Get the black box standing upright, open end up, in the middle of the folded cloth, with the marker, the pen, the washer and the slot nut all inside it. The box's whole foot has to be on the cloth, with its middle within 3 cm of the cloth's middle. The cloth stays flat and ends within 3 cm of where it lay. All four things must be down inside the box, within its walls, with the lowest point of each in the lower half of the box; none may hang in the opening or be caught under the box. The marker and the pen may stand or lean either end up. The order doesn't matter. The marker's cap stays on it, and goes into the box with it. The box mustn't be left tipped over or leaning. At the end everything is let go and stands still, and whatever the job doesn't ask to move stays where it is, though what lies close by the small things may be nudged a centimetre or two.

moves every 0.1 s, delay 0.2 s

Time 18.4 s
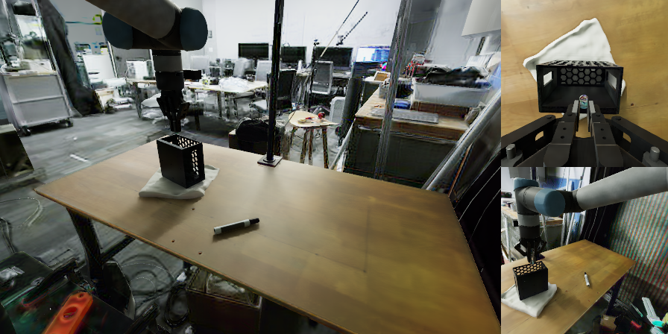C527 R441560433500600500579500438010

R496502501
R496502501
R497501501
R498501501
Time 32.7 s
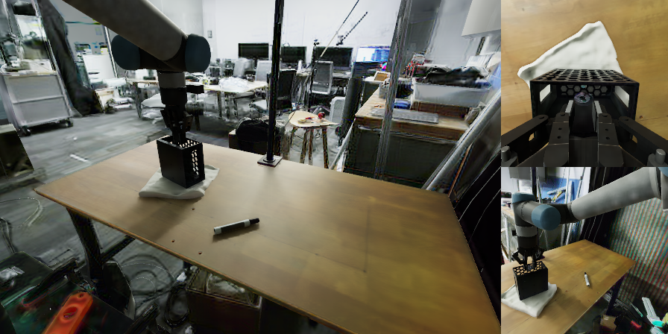C527 R441575435501600500579500438022

R499529498
R499520498
R499519498
R499511498
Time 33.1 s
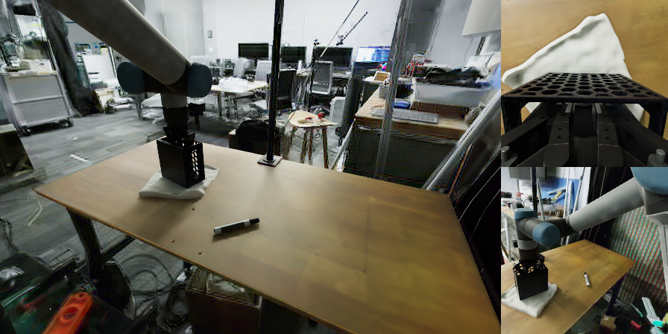C527 R442586435501600500579500438022

R499506499
R499502499500500501514
R499502499500500501508
R499501499500500500508
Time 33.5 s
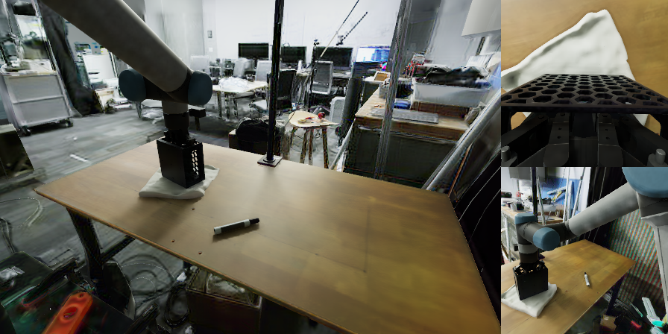C527 R441589435500600500579500438022

hold
hold
hold
hold
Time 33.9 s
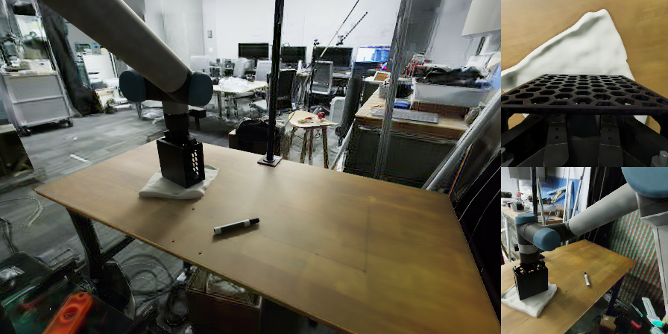C527 R442589435500600500578500438030

R499490499
R499480500
R499462500
R500451501
